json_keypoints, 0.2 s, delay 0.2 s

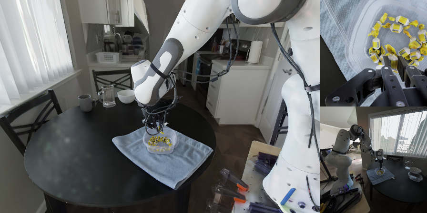R 534 -20 104, -15 -24 -96, 54 79 -28, 14. Camera 139 569 548, 51 -76 -41, -83 -56 2
{"arm": {"points": [552.9, 8.4, 218.7, 525.0, -33.3, 108.3, 543.6, -6.4, 98.7]}}

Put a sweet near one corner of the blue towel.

{"arm": {"points": [546.1, 7.8, 226.8, 522.2, -27.9, 114.2, 533.1, -12.0, 108.7]}}
